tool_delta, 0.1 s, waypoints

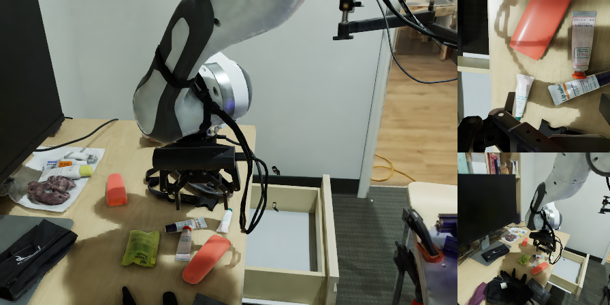R -51 575 751, 5 100 -3, -100 5 5, 88. Camera 631, 0 51 86, 100 0 0

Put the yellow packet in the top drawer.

R519538501500498498500
